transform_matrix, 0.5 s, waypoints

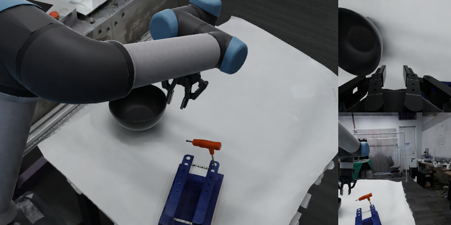R 593 146 134, -29 5 -96, 38 -91 -16, 31. Camera -60 -436 999, 50 47 -72, 68 -73 0
matrix: 0.880 0.376 -0.291 0.593 0.405 -0.913 0.046 0.146 -0.248 -0.158 -0.956 0.134; gripper: 0.031

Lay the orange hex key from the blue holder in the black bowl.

matrix: 0.597 0.319 -0.736 0.579 0.037 -0.928 -0.372 0.016 -0.802 0.194 -0.565 0.178
